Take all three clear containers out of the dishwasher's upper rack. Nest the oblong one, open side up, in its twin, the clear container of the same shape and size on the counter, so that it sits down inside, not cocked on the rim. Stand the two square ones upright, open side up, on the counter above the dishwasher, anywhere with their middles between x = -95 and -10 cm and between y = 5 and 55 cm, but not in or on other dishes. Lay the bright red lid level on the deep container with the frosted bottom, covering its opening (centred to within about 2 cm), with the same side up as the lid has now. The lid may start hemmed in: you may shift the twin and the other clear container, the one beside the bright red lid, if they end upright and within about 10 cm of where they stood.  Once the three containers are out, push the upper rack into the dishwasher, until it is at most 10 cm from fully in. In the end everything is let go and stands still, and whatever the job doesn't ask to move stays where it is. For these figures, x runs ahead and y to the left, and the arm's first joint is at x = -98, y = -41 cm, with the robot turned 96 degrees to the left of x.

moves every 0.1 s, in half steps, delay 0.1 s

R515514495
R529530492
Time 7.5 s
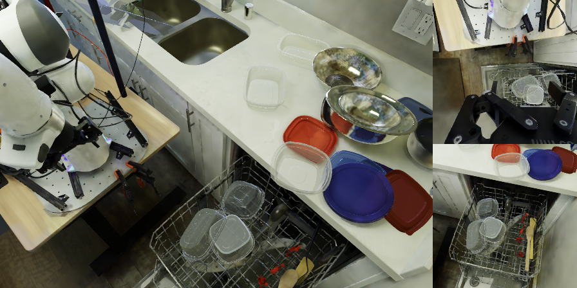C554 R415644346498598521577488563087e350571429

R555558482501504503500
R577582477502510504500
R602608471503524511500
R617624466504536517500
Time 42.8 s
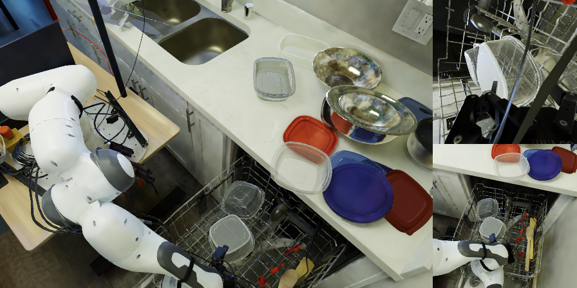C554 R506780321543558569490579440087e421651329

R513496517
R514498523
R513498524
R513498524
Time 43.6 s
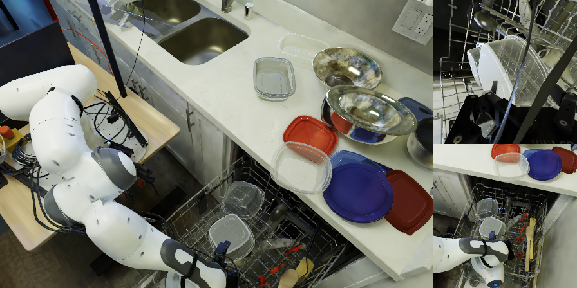C554 R508780325542557571492580441087e422650330

R507468528503500495500
R507462530505500496500
R508466529503500495500
R508470526503500495500
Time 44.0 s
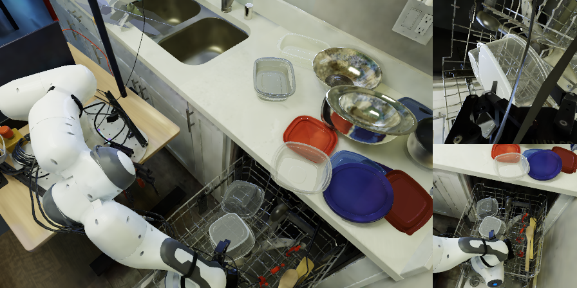C554 R508778326541557571492580441087e422649330

R509476524
R509480524
R510482522503500495460
R510482522503500495460
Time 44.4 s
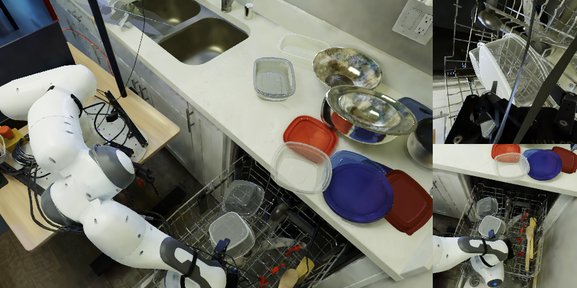C554 R508777326541556572492581441087e422647329

R509484520503500495460
R507488516
R504480509e508472502
R500470504e506462501
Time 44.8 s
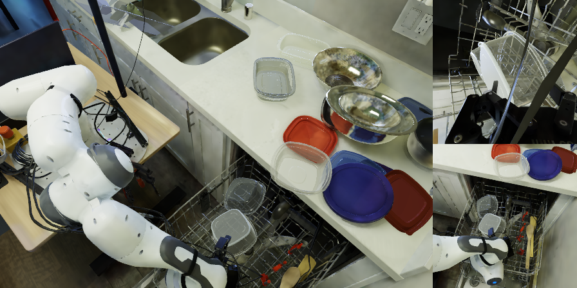C554 R509774329542554573494582443085e422645329

R497462501
R495454497
R491452495
R491450495
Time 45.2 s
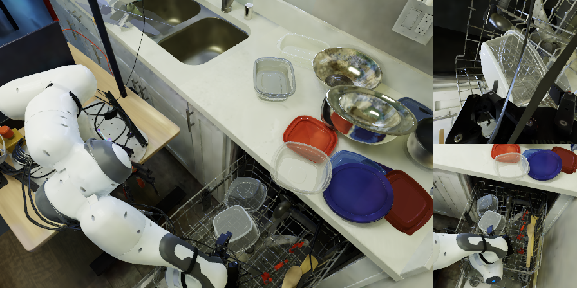C554 R510768331543553573495582444083e422639329

R491446492499500502460
R492440490500502500460
R495434490503502499460
R495428490504502498460
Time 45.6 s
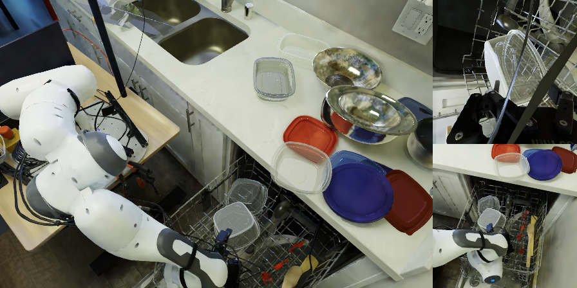C554 R509760332543552574495583444080e421632329

R497438486504502498460
R494450482
R494470480
R495486481
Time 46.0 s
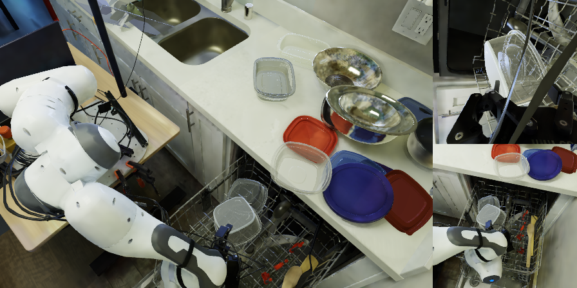C554 R509752333543551575496584445080e420626329

R498496480
R499500478
R500500477
R501498475
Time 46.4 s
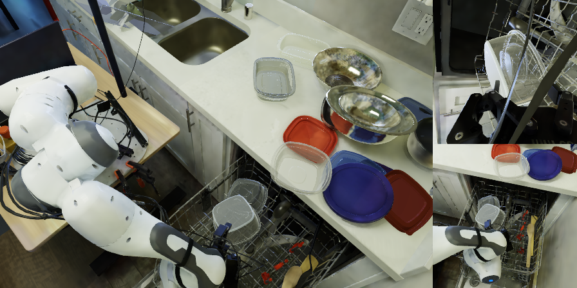C554 R509751333543550575496584446080e419624329

R503498476
R504500482
R505500489
R503504495
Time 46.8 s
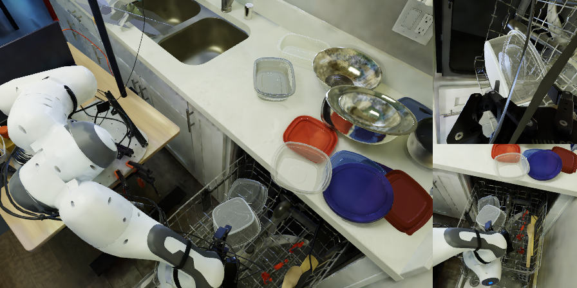C554 R509750330544551574496584445080e419624329

R501506498
R500508500
R500508500
R502508501
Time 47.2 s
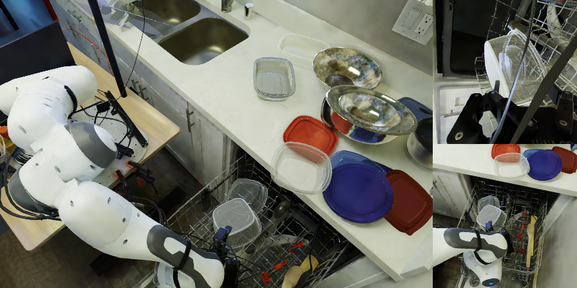C554 R509750330544550574496584445080e419624329

R502506501
R503506502
R503504499
hold
